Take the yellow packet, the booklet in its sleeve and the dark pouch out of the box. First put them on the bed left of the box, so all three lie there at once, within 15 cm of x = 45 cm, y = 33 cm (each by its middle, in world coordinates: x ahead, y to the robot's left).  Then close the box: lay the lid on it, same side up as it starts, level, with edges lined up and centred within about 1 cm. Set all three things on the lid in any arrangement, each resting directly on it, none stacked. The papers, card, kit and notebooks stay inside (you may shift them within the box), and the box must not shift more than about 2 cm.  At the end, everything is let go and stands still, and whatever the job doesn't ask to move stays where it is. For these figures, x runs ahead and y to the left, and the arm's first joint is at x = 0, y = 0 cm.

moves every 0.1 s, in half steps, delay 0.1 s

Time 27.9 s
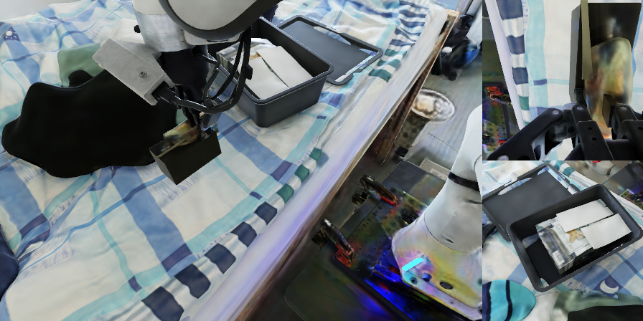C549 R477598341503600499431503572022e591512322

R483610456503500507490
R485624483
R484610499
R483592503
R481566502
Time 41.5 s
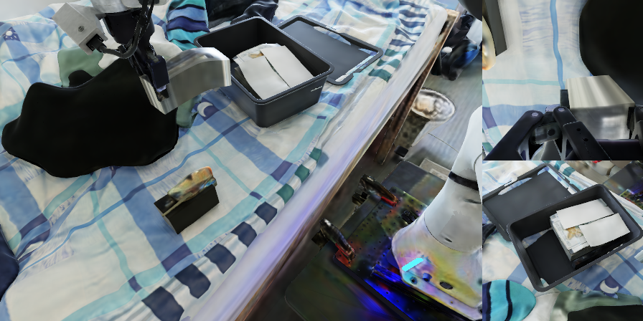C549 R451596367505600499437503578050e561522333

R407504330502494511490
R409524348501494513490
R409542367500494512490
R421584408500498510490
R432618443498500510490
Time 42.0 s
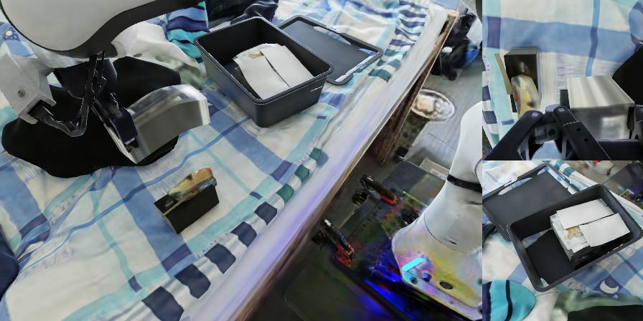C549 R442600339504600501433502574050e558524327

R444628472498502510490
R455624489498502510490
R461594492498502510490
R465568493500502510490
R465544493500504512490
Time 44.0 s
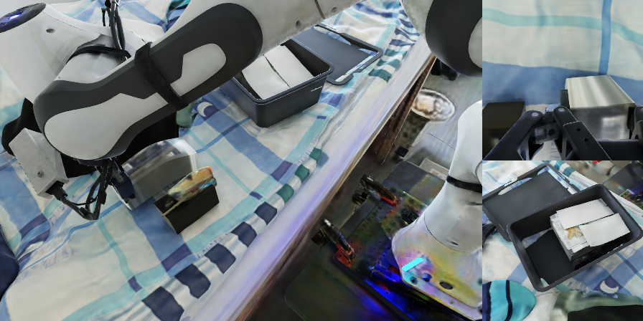C549 R435626336500600501433499575050e550529326

hold
hold
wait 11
R500498500500500500523
R500498500500500500523
R500498500500500500523
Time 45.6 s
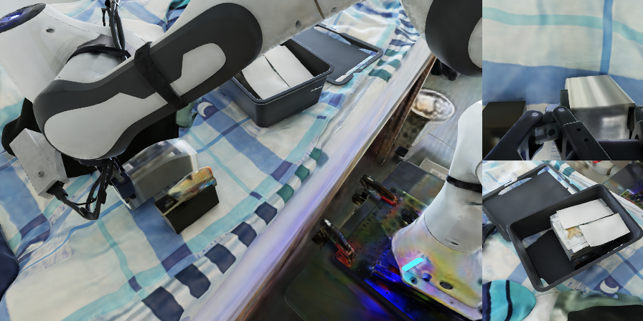C549 R435627335500600501433500575057e550529326

R500500500500500500515
R502500500500500500506
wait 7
R502484500
R502466500
R503426507
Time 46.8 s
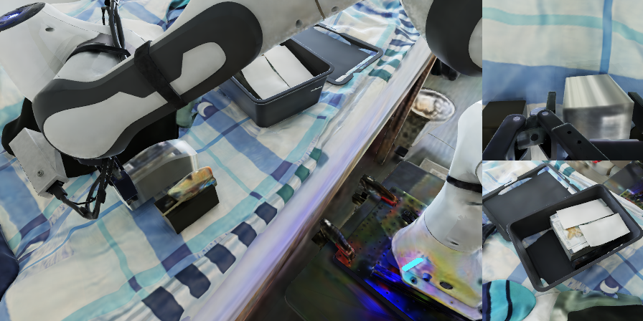C549 R436625335500600501433500575072e551528326

R502392511
R513392544496502499471
R525404575494504499471
R543444619493506496475
R554478652491508494484
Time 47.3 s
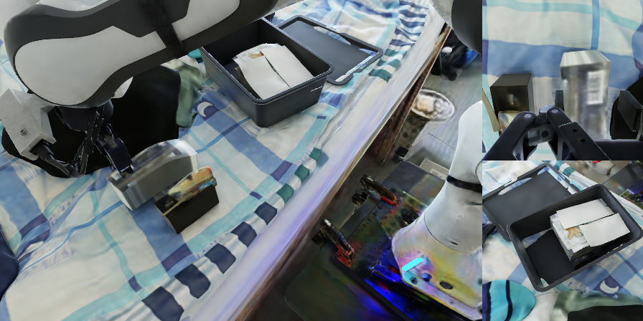C549 R440607343501600499434501575049e555525328

R563502668489510494494
R566512673487510493500
R569514669487510493500
R568512665487510493500
R565510662489510494500
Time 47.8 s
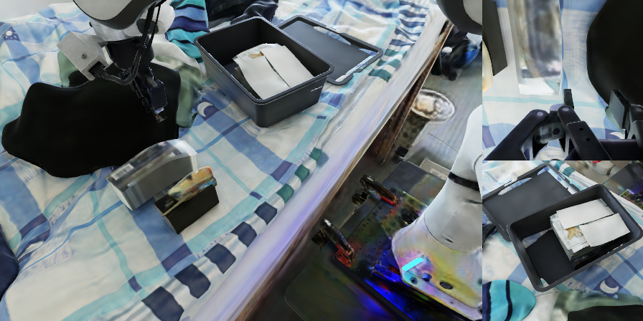C549 R452607373505600493438509578043e558524336

R560510664489508492500
R553510668489508492500
R550514672489508492500
R545516677489510492500
R545518679489510492500
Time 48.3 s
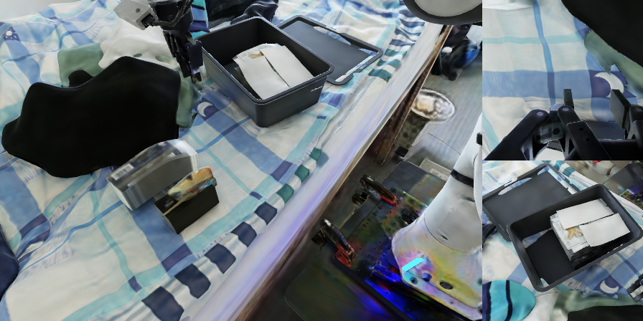C549 R469606407510598485444518581043e558529348

R545520677489508492500
R546522675491508492500
R543538648493506494500
R540552621497504495500
R531554580
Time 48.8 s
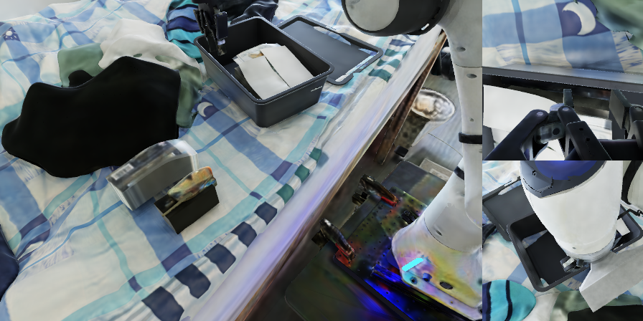C549 R482609435512597478449525582043e554539361

R520548549
R505532526
R496518518
R493512515
R493512515
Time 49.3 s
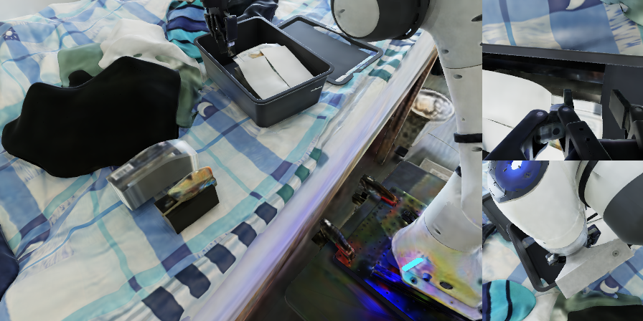C549 R485614439514596477449527582043e553543366

R493512515
R493512515
R493512515
R493512515
R496510511
R496506507
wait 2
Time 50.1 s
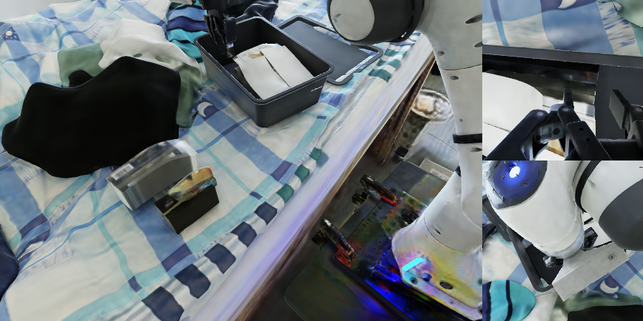C549 R485616441514597478450526582043e552545366

R500496498
R502496498
R503498496
R503498496
R503498496
R503498496
R503498496
R503498496
R503498496
R503498496
R503498496
R503498496
R503498496
R503514495
R506530493
R508556489
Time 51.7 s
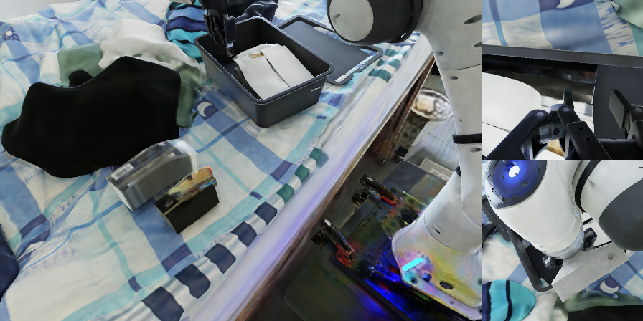C549 R485616441514597478450526582043e552545366

R508578489
R508574491
R508564491
R507548493
R505540495
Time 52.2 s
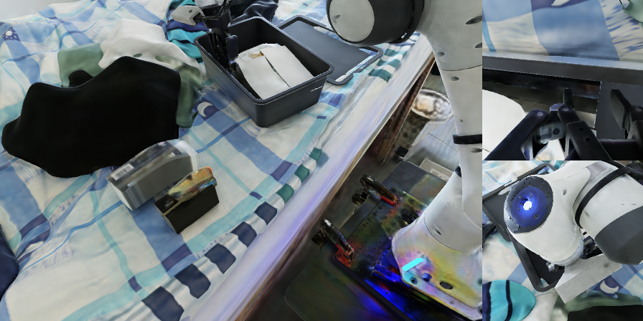C549 R486628440515596478450527583043e552544366

R503534496
R503532496
R500522498
R500518498
R500516498
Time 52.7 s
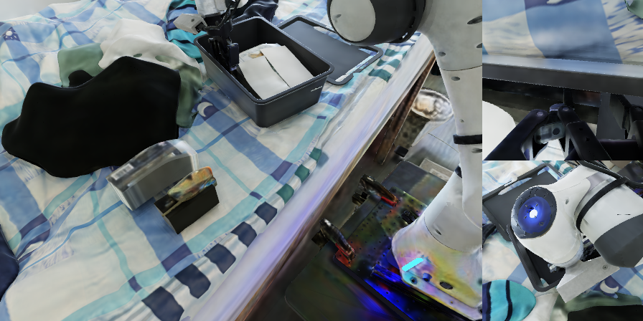C549 R486632440514597478451526583043e552544365

R500516498
R500516498
R500516498
R500514498
R500514498
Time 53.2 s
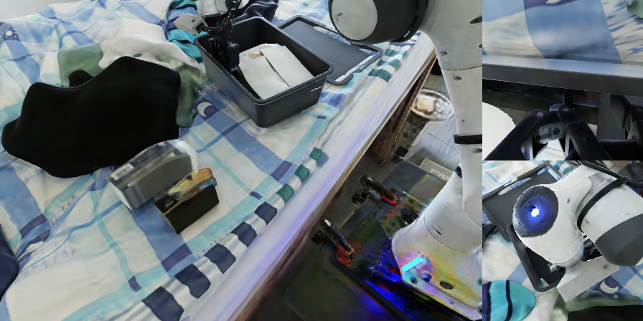C549 R486632440514597479451525583043e552544365

R500514498
R500514498
R496514507
R490514516
R486514528
R479514541
R473516552
R471516559
R473516564
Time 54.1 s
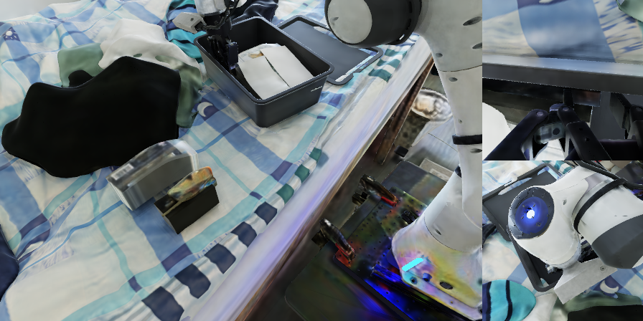C549 R485632443514597479451525583043e551547367

R476516567
R479512561
R482506556
R485490542497496504500
R488474530497494505500
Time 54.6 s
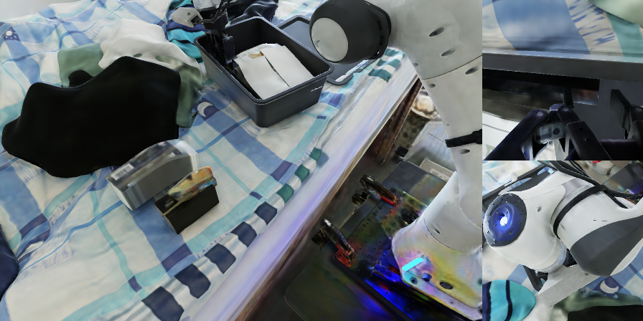C549 R483631450514597479452525584043e549556373

R490470520499484514500
R491470512500474520500
R493470507503458535500
R494470501505446546500
R500466488504438552500
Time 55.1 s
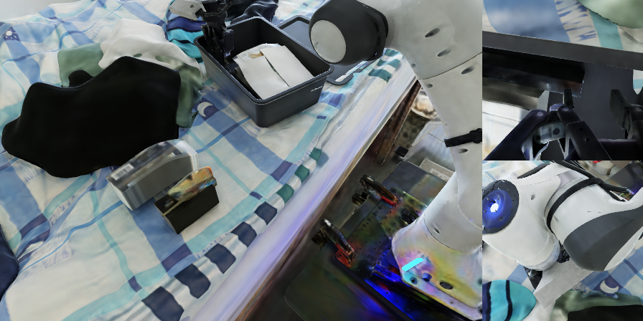C549 R480629456505599485436514575043e551554373

R505462476503434554500
R508464473504440550500
R508468473505448544500
R507476475503460533500
R504482478503468525500
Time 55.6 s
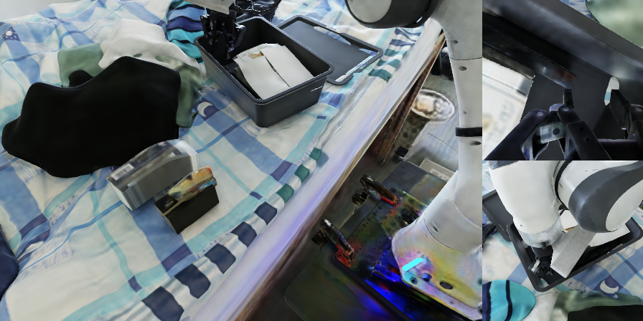C549 R480624455482598487414491549043e559540368

R499486484501480516500
R496488489500488512500
R493488493500492508500
R495488497500494508500
R494486499501494506500
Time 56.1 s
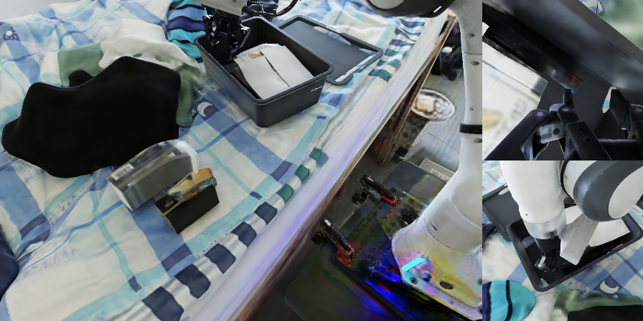C549 R480624453478597486411486543043e562536366

R496486499499496506500
R500490502
R500496500
hold
hold
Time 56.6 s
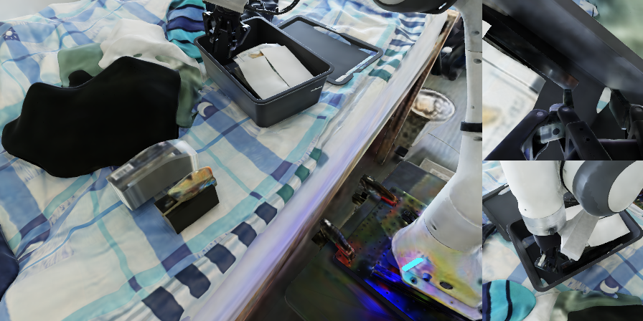C549 R480622453476596486410483541043e564535366

hold
hold
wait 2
R500502500502494500500
R502502498504486501500
R505504497509466504500
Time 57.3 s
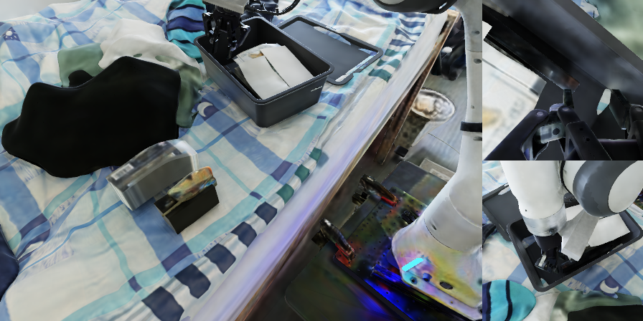C549 R480623453476596485409483539043e564535366

R507508493512448509500
R510510490518432512500
R514510491522422513500
R517508489524418513500
R518506490524416513500
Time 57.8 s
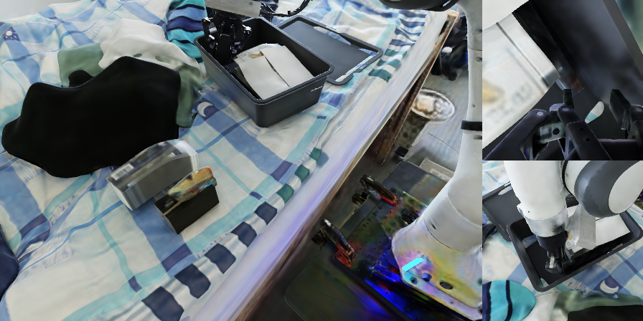C549 R480625451475595483403474499043e565535366

R518506491522426511500
R518504493520436510500
R517508497517452506500
R514512501514464503500
R512520502512478500500
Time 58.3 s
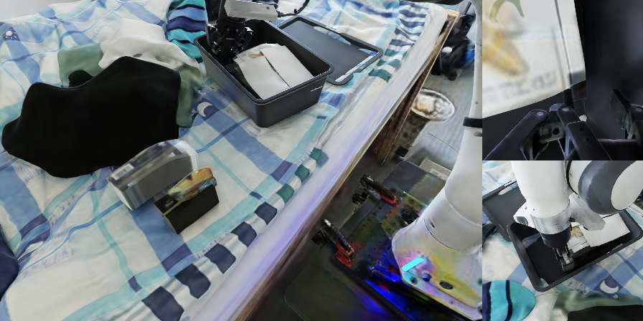C549 R482626449474595482414469460043e567533366

R509528504508488500500
R509534506506494499500
R509536506506498499500
R506536509506498499500
R504536509
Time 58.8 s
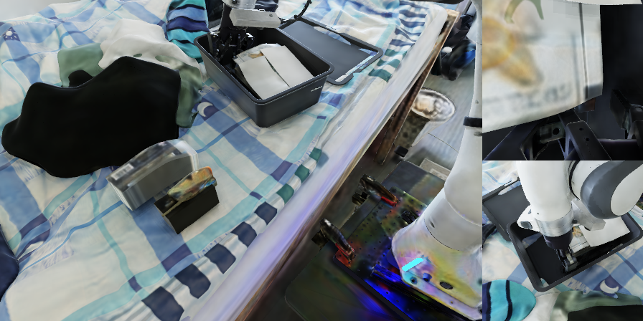C549 R483631448474595482416469456043e568533366

R502526511
R500518512
R499510514
R497506514
R497506516504500499460
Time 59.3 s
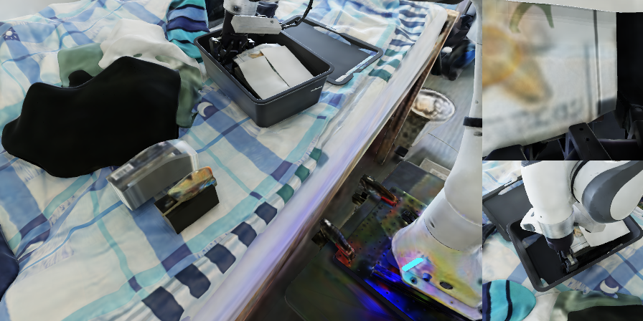C549 R483634447474595483416469455043e568533366

R498506512504500499460
R500506510502500498461
R500504508502500498471
R501504506500500498480
R501504506500500498480
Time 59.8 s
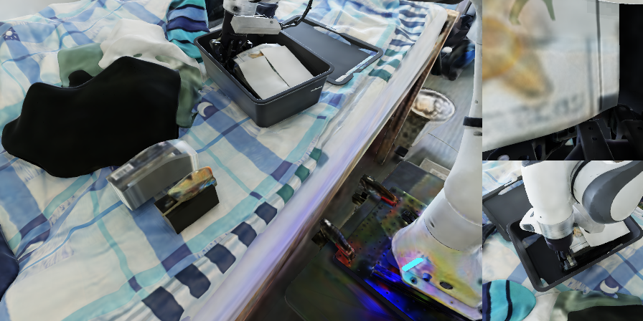C549 R483634448474595484416470455020e568533366

R501504506500500498480
R501504506
R501504506
R501504506
R501504506
R501504504
R501504504
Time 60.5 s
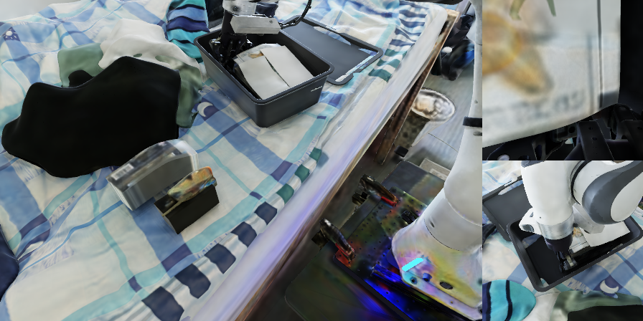C549 R483634449475595485416470454020e567533367

R502504502
R502504500
R502504500
R504504501
R502504498
R502504498
R493502513500502498490
R484498527502502498490
R467494550507500497490
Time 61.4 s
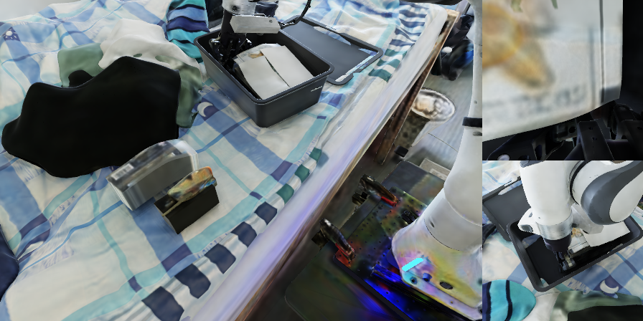C549 R482634450475596486416471454020e566535368

R454488566511500496490
R450464563521502498490
R452442553531502498490
R462412537538504502490
R470388518544506505490
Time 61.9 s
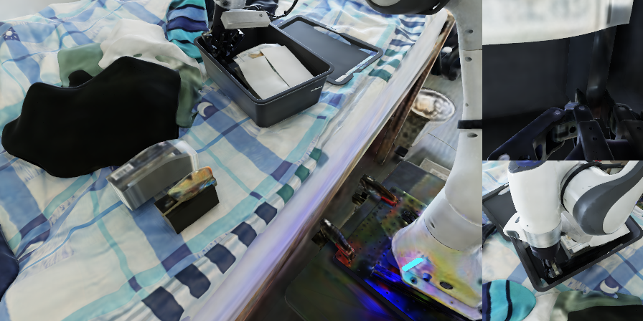C549 R475631463475597500416478450019e564538369

R474364505537508510490
R480344498528508514490
R470328479513506507490
R463324462498504500490
R455348419482502488490
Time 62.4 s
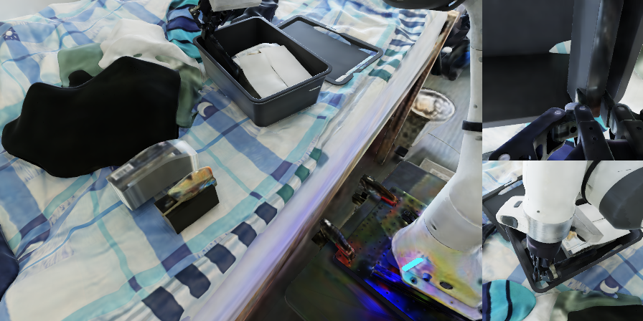C549 R469608465472595515416483448018e563534363

R450376386471498480490
R466428350473492480490
R478468328478488487490
R496502309481484492490
R519512291483482494490
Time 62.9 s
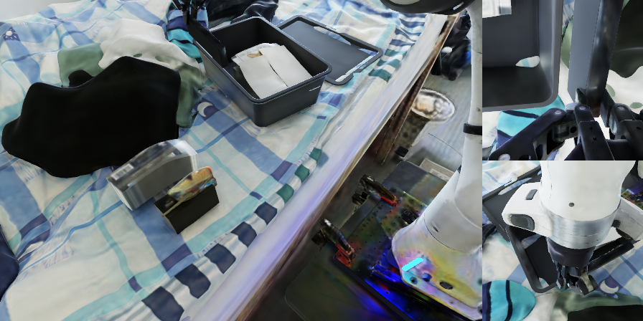C549 R460596443480598501418484445018e562531358

R536510275482482496490
R544504268484482499490
R547502265483482503490
R548506265483482503490
R546526285485484505490
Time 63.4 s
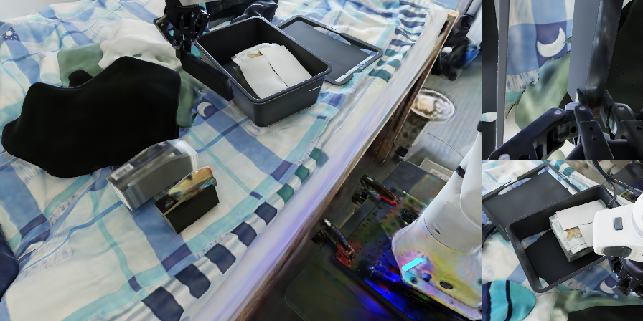C549 R461600407485598490425482436018e569522345

R546544307487486503490
R542584357489490504490
R537616399491494504490
R531622441493498505490
R524614464495500505490
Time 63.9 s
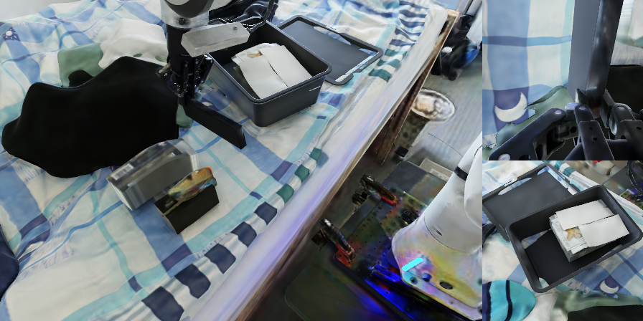C549 R465617384486598485430479432018e574517338

R515584475495500505490
R509558477494500507490
R505536476494500507490
R503524476496500507490
R505508476497500505490
